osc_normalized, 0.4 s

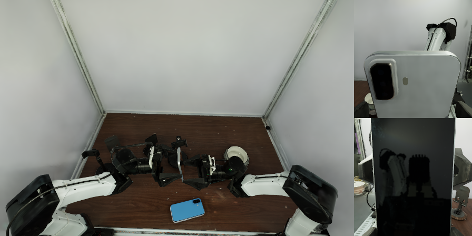R 191 14 245, -9 99 13, 100 9 -1, 71. L 191 40 306, 2 -99 15, -100 -1 2, 88. Camera -124 49 876, 69 0 -72, 3 -100 2

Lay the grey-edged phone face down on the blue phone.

[0.000, 0.000, 0.008, 0.005, -0.008, -0.001, -0.29, 0.000, 0.000, 0.000, 0.000, 0.000, 0.000, -0.29]
